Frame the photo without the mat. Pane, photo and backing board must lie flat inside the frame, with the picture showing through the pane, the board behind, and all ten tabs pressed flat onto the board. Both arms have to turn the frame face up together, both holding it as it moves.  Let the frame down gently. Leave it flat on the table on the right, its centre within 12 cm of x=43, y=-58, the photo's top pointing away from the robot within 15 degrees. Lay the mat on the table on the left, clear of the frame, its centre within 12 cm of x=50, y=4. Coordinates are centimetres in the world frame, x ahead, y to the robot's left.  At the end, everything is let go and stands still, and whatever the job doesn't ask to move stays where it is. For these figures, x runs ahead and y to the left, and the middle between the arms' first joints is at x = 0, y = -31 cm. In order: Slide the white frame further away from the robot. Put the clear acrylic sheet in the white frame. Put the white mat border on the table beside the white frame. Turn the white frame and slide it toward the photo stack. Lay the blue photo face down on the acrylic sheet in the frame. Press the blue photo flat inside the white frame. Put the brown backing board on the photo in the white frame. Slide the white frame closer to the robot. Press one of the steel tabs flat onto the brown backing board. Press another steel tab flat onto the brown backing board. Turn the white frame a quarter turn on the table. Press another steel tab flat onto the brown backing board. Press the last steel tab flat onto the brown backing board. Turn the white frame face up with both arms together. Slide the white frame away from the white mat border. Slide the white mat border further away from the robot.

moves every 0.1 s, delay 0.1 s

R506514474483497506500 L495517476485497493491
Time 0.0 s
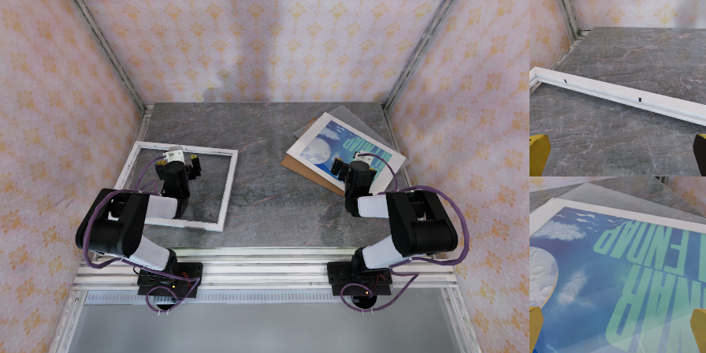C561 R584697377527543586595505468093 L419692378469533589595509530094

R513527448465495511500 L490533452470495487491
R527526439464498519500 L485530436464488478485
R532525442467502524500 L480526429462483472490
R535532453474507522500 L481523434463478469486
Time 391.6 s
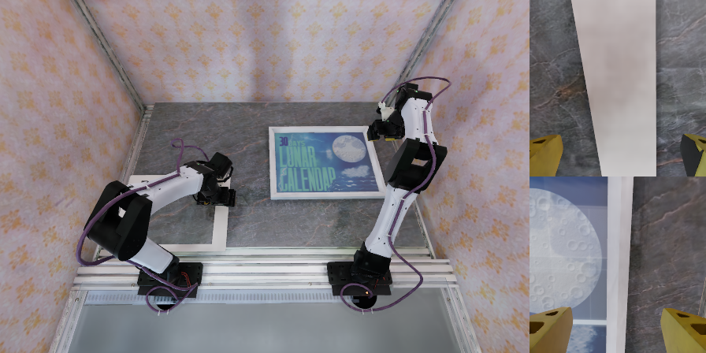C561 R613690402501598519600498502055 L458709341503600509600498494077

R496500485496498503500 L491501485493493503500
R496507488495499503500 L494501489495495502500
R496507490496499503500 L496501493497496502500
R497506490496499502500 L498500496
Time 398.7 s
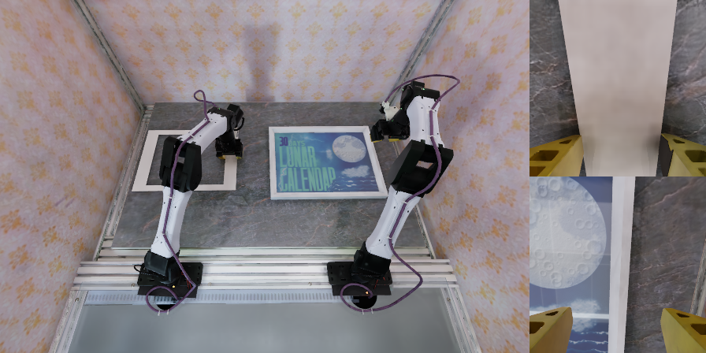C561 R613687397499599517600500504055 L465714395497600504600503501048

L497500502499500499527
L497500502499500499527
L497500502499500499523
L497500502
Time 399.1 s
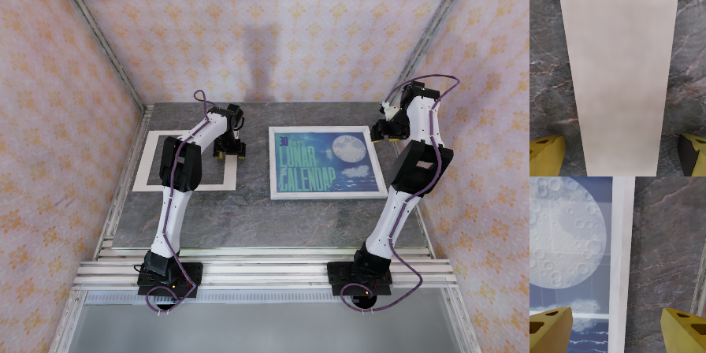C561 R613687397499599517600500504055 L465714395497600504600503501074

L498500502
L498500502
L498500498498500499500
L499500494497500500500
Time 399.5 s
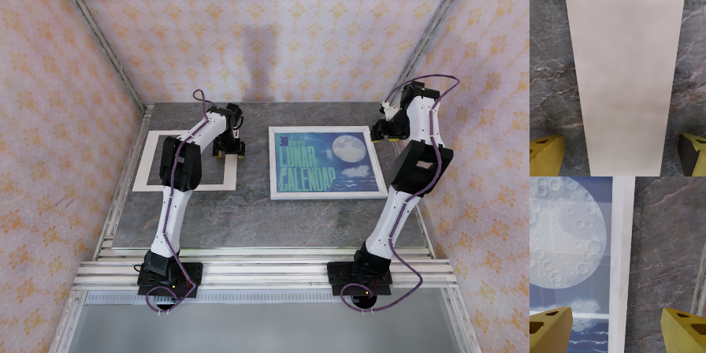C561 R613687397499599517600500504055 L464714396498600503600502501074

L499488492497499500500
L499475491497499500500
L500459481
L501446472
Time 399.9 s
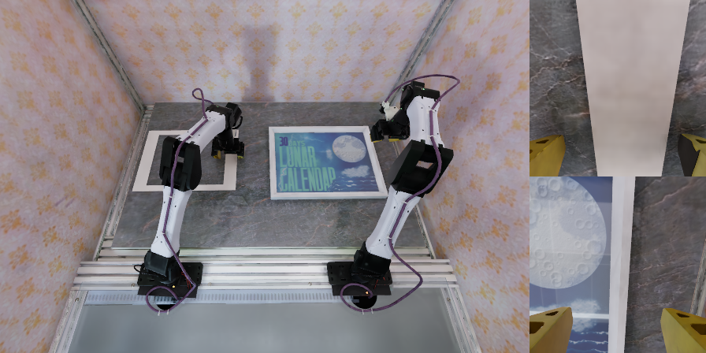C561 R613687397499599517600500504055 L463712394497600501600503501074

L502435464501499499500
L504423461505500498500
L505437472506499498500
L506460480504500498500
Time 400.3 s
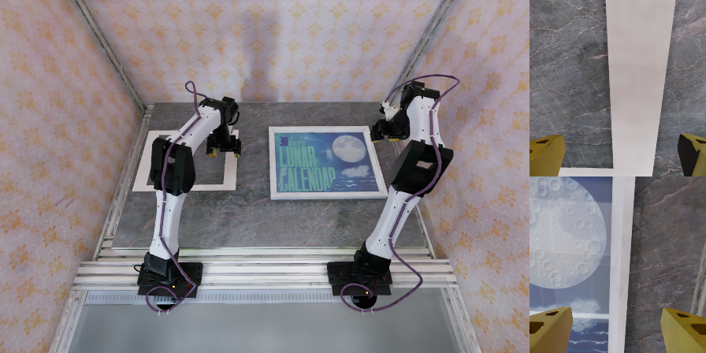C561 R613687397499599517600500504055 L462698387497600501600503501074

L505482487
L503492489
L503492490
L504491491
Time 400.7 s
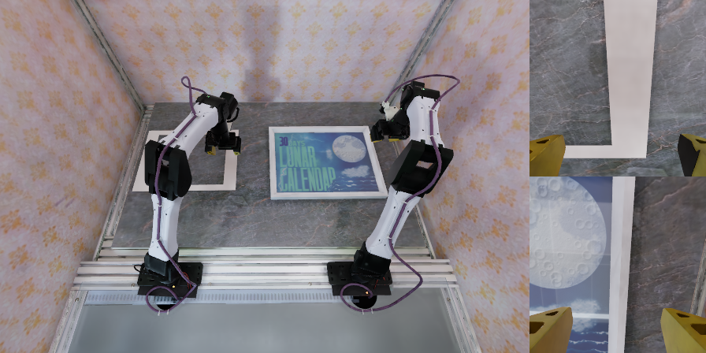C561 R613687397499599517600500504055 L462693385497600502600503500074

L504490492
L504488496
L503488498
L501493500
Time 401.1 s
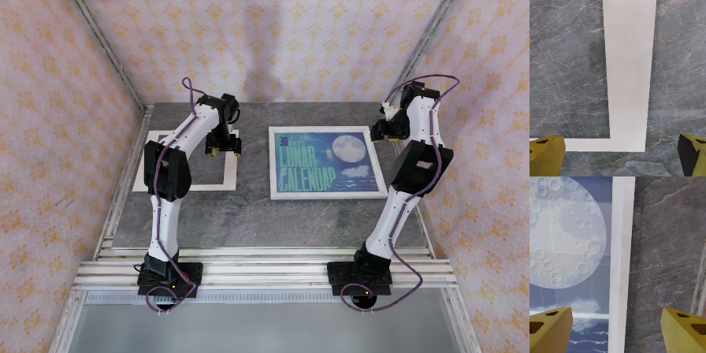C561 R613687397499599517600500504055 L463692383497600502600503501074

hold
L500502500
L500503500
L500503500
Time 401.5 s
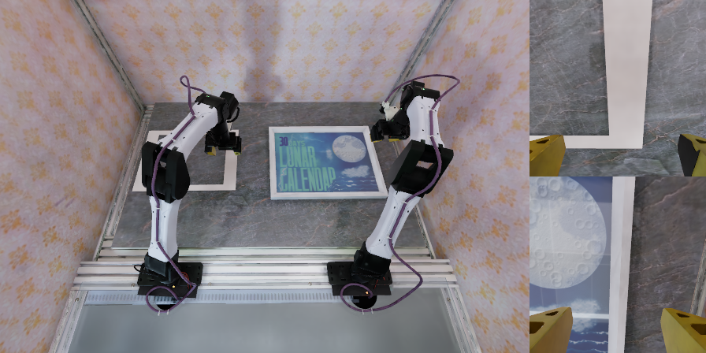C561 R613687397499599517600500504055 L463690383498600504600502501074

L500503500
L500503500
L500502500
L500502500
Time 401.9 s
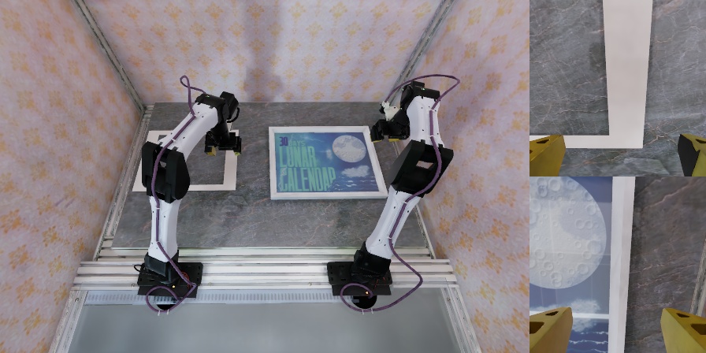C561 R613687397499599517600500504055 L463690383498600503600502501074

L500502500
L500502501
hold
hold
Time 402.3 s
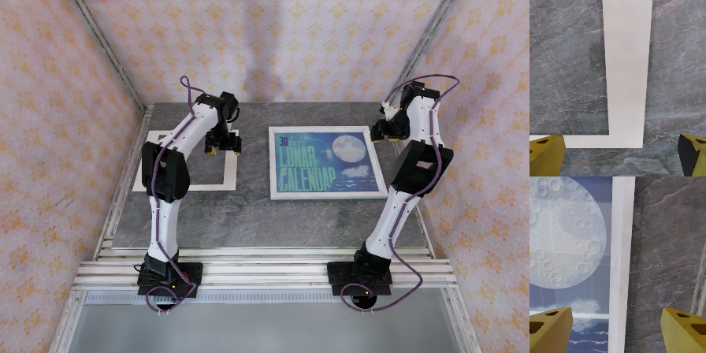C561 R613687397499599517600500504055 L463690383498600503600502501074

hold
hold
hold
hold
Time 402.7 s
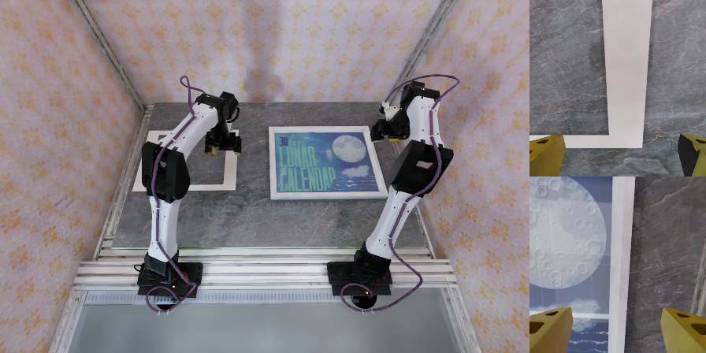C561 R613687397499599517600500504055 L463690383498600503600502501074

done
